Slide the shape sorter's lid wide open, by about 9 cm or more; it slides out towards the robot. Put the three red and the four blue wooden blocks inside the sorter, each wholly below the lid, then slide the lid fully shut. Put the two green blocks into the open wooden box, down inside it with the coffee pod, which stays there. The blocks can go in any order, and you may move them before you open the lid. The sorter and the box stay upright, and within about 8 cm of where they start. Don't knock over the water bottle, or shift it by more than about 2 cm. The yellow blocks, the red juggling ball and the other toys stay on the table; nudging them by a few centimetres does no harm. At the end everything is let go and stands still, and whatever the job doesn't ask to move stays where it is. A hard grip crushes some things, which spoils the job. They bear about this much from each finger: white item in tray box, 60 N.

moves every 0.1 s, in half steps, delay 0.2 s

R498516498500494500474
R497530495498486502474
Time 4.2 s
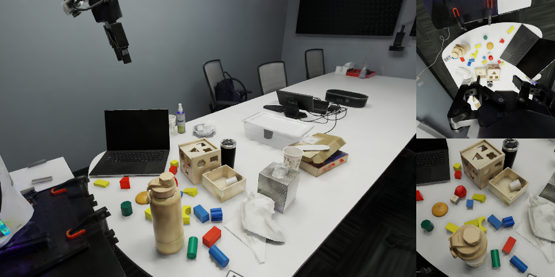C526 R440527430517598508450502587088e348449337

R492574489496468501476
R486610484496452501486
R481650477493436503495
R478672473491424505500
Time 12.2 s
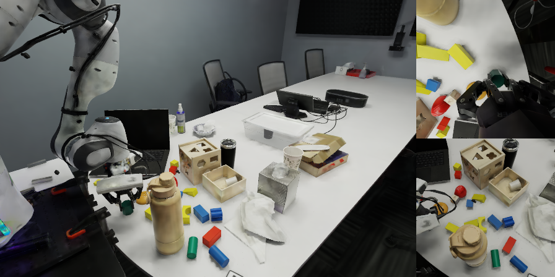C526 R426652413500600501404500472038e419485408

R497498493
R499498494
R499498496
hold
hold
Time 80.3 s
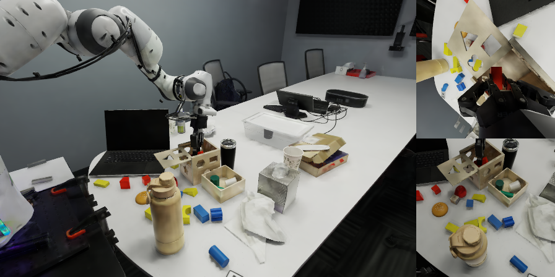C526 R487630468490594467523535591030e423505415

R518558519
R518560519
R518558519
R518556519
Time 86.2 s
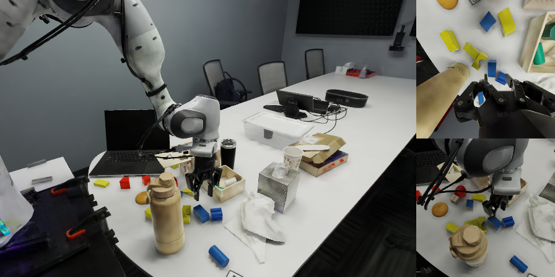C526 R495639410495598480581516557054e428485398

R492494501
R496492499
R498492500
R500492500
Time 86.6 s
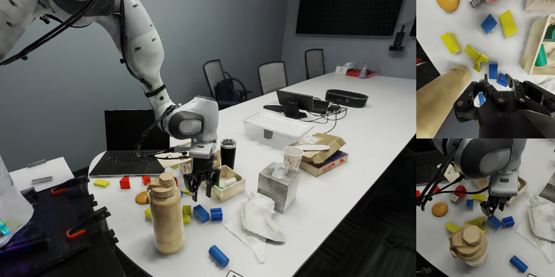C526 R494639410495598480581516556054e428485398

R500494500
hold
hold
hold
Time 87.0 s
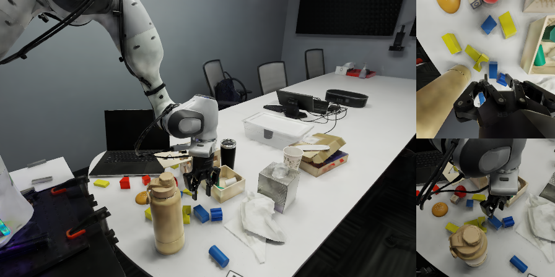C526 R494638410495598481581515556054e428484398

hold
hold
hold
hold
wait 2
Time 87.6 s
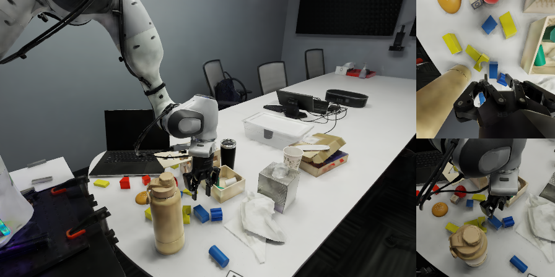C526 R494638410494598481581515556054e428484397

hold
R508514501500494500500
R514528502500490500500
R516548498500488500500
R517568494500486500500
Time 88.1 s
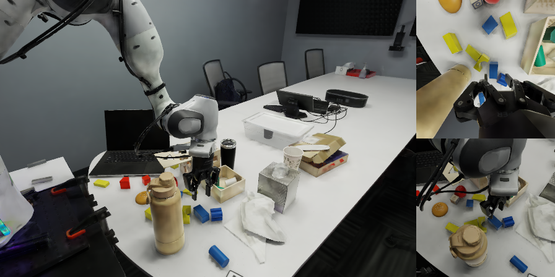C526 R493638410494598481580516557054e428484397

R517580492498490498500
R518584490498492498500
R517576492499496496500
R517568494
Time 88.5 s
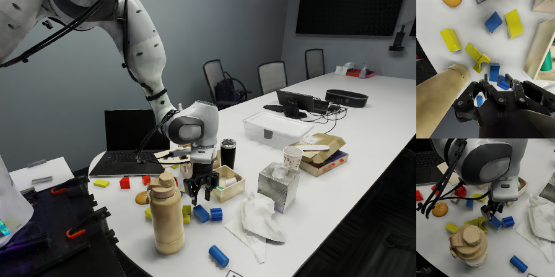C526 R493644409494598481577517561054e431488397

R514548498
R510534499
R508522501
R506516501
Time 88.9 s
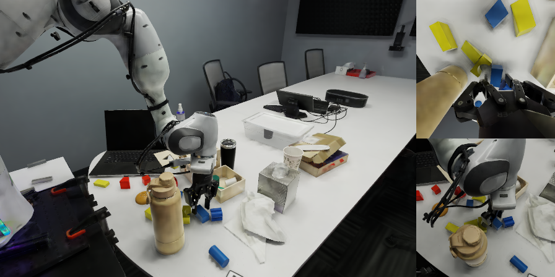C526 R493652407494598481577517562054e433493398

R508514501
R508514499
R508514499
R508514499
R508514499
R506514499
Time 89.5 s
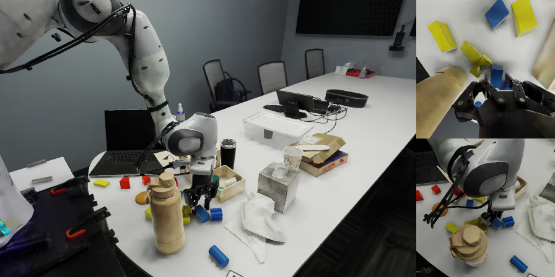C526 R493652408494598481577516562054e433494399

R506512499498498498460
R506508499498498500460
R506502501498500500460
R506498501498500500460
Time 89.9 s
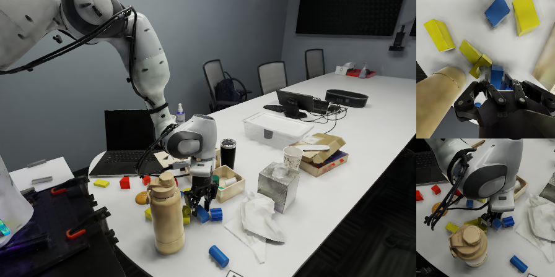C526 R493654407495598481577516562046e434495399

R502498498498500500467
R500498498498500500467
R499498496498500500467
R499498496
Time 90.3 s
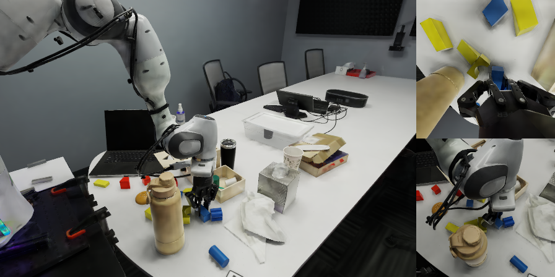C526 R494654408496598481576515563033e434496399

R498498498
hold
R496498499
R496498499
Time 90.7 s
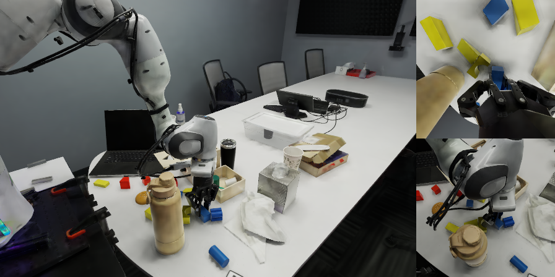C526 R494654408496598481576515563033e434496399

R496498499
R496498499
R496498499
R496498499
R496498497
R496498497
R496498497
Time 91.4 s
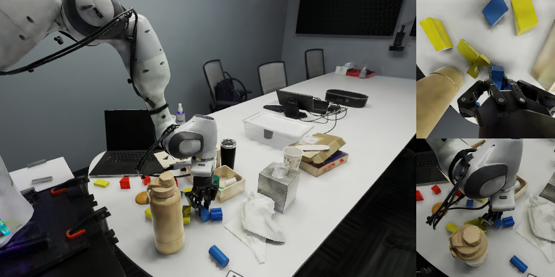C526 R494654408496598481576515563033e434496399

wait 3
R492486499
R486474498
R487442504
R492410513
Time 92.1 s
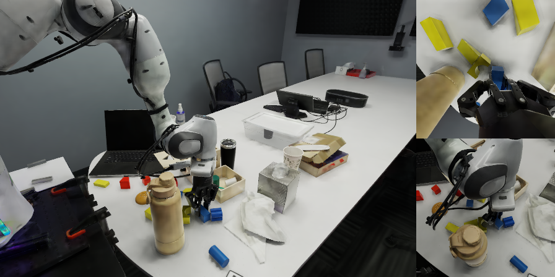C526 R494654407496598480576516562032e433495399

R496384528504496501490
R494370540508494499490
R491368576517480496490
R489372606525468493490
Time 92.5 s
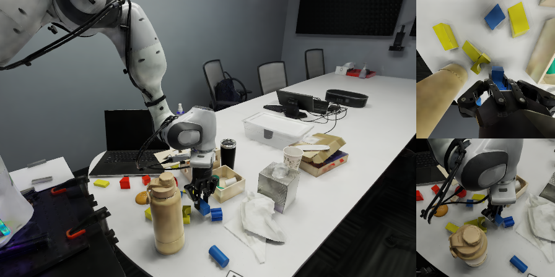C526 R494645410497598480576515563032e430489399

R485378631531458494490
R486382643535452493490
R490382644538450489490
R494384641540452488490
